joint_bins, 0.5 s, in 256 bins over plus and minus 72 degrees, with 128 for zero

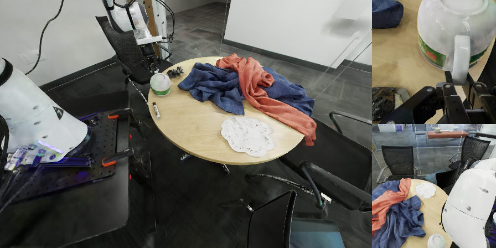R joints 28 57 36 -94 -54 102 -14, 365 407 69, 11 -56 -82, -98 -21 1, 18. Camera 343 -359 507, 17 60 -78, 96 -28 -1

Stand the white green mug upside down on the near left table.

126 128 127 125 128 136 128 2
